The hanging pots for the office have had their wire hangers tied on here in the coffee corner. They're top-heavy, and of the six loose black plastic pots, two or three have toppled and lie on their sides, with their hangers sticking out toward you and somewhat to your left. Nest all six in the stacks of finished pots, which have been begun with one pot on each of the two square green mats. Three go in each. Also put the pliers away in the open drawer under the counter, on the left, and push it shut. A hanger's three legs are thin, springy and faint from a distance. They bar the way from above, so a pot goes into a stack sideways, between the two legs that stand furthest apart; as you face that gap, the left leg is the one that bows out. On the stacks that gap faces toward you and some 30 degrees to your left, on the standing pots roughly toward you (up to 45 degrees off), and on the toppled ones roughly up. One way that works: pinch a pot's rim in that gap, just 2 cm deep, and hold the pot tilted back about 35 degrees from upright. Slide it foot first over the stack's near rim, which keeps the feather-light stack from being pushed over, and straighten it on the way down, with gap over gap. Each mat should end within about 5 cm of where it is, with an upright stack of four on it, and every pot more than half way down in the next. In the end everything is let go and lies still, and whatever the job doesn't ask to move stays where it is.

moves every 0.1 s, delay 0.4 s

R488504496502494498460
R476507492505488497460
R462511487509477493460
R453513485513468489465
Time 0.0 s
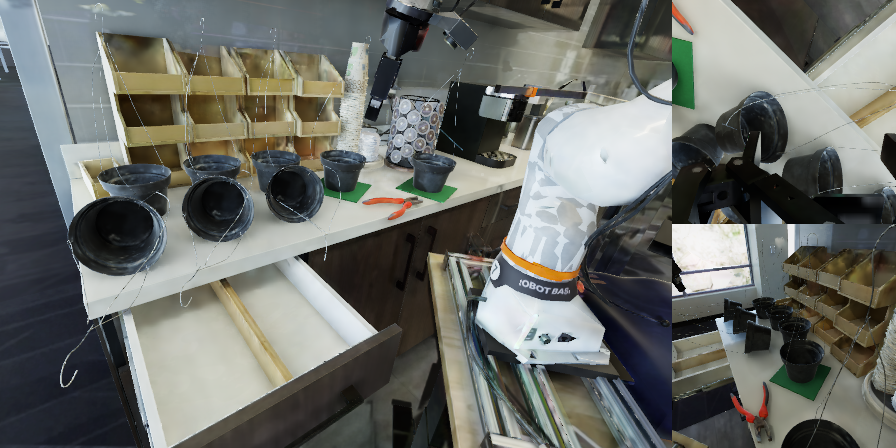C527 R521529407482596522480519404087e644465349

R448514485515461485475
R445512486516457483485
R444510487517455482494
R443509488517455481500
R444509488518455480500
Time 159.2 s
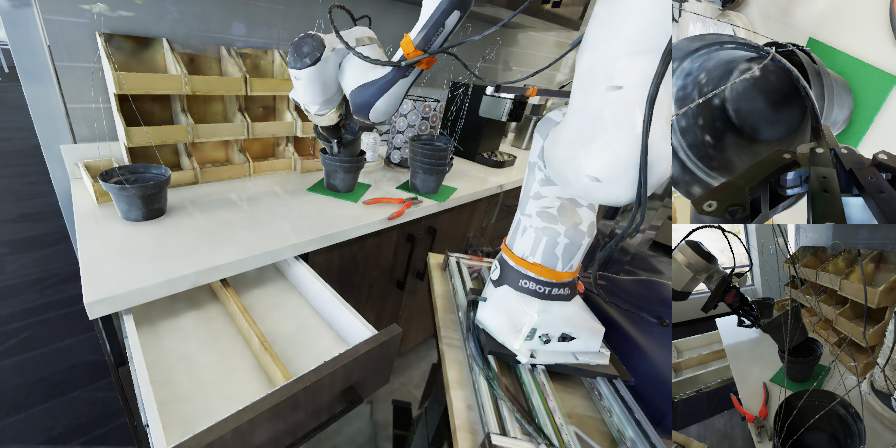C527 R512563474525564572511572432002e576448377

R493508512482502504498
R494509512482502504498
R495509511482502504498
R494509512482502504498
R493508512483502505498
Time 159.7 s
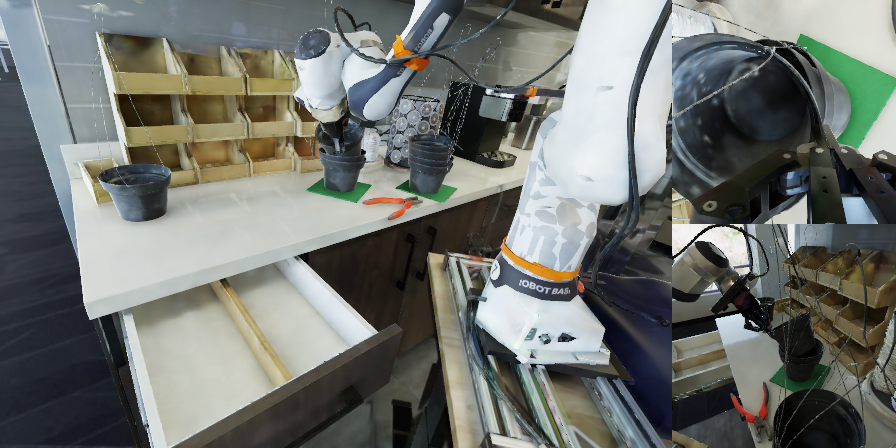C527 R512565479524574562510562422002e574449380

R492507513484502506498
R492509514484502508498
R492510514485502509498
R492514514486504511498
R491518513487506512498
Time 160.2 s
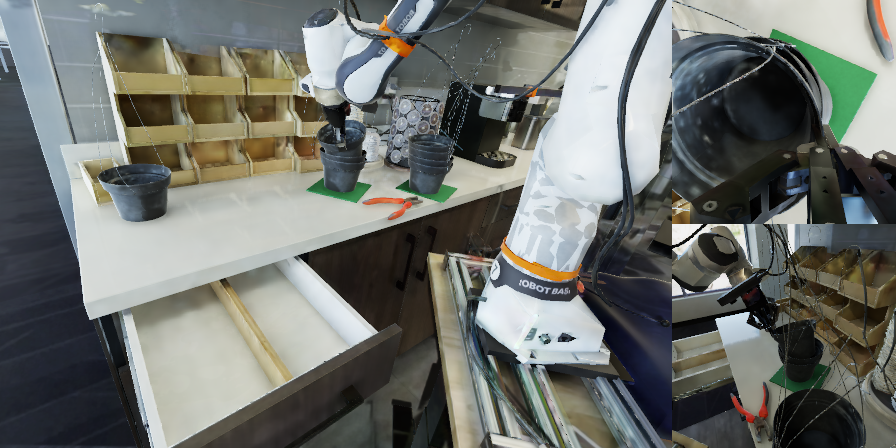C527 R513565481521588543503543410002e574449382

R489520511489509510498
R487522510489510508498
R486522509492510506498
R486520510494510505498
R487516509496510503498
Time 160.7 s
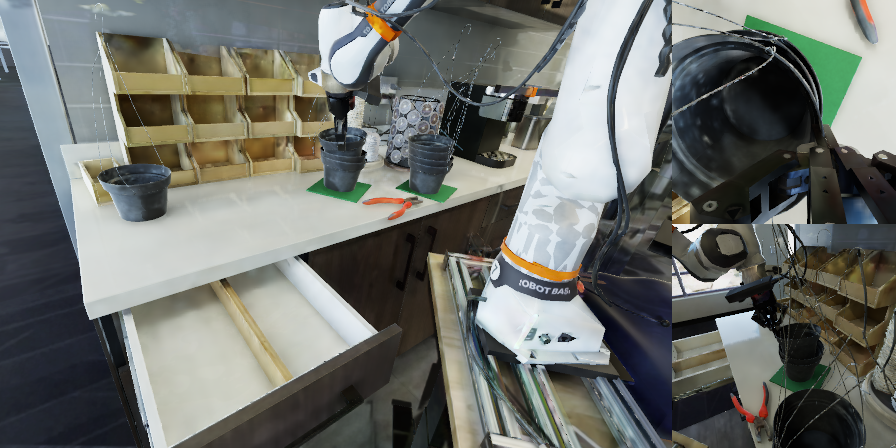C527 R512565483512595529493529405002e573450384

R488513509497509502498
R490512507497508502498
R492511506497507501498
R494510505498506501498
R494510504498505500498
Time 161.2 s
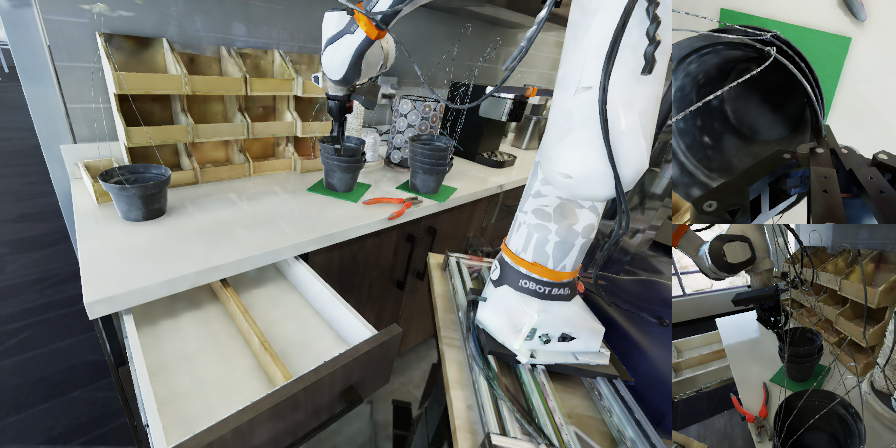C527 R510569484508597522481523405002e570451387

R495509503498504500498
R495509503497503500498
R496509502498503500498
R497508501
R498507501
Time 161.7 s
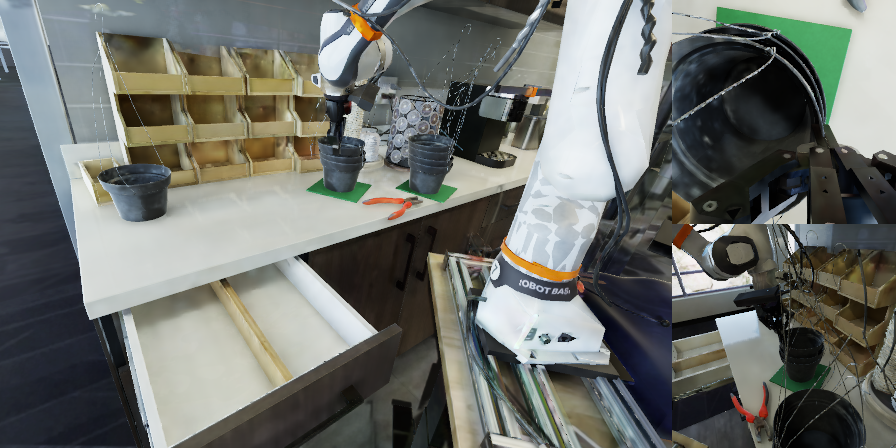C527 R509570485508597522477523405002e569452388

R499507501
R499507500
R499507500
R499504500500500500538
R500501500500500500538
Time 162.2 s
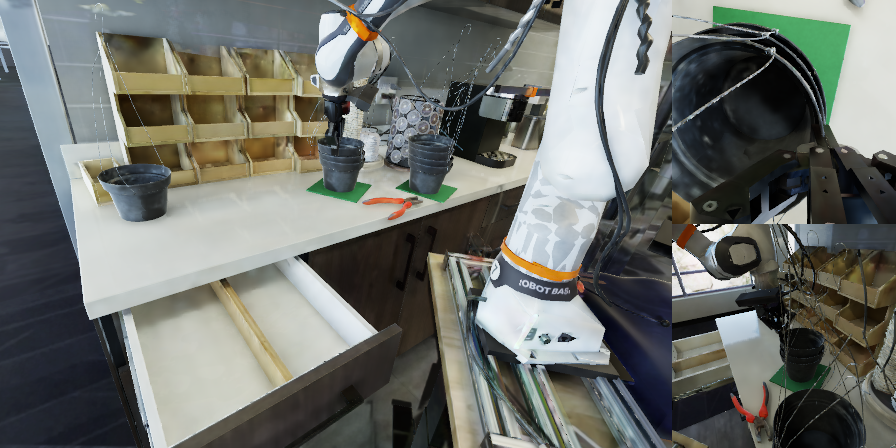C527 R508570486508598520475522406002e567453388

R500500500500500500535
R499497501501500501526
R498494501501500501517
R498493502501499501508
R498493502
R498493502
